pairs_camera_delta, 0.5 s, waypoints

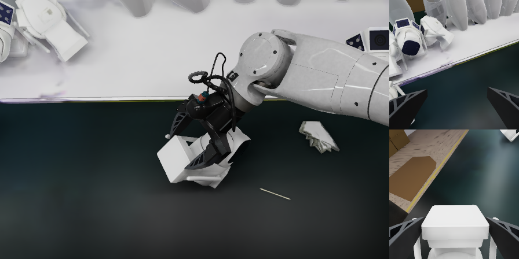R -22 44 722, -64 64 42, -42 -75 50, 76. L -417 86 635, 28 -54 79, 92 38 -7, 90. Camera 836, 0 -31 -95

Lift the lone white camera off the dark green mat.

R: position x=+0 y=-25 z=-5 rotation rx=-14.4 ry=-4.6 rz=+15.4 grip=-41
